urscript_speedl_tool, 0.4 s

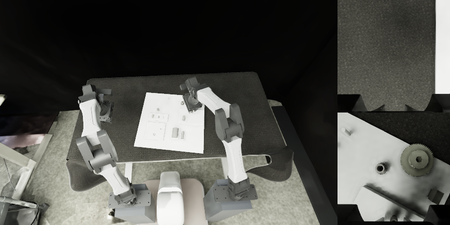R 116 960 633, -13 93 34, 93 0 36, 33. L -343 858 507, 4 93 37, 100 0 -9, 33. Camera 996, -2 84 55, 100 3 0

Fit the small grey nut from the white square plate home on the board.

speedl(in_tool([0.000, 0.000, -0.001, 0.00, 0.00, 0.00]), a=5) # right
rq_move(144) # right
speedl(in_tool([0.000, 0.000, 0.000, 0.00, 0.00, 0.00]), a=5) # left
rq_move(140) # left
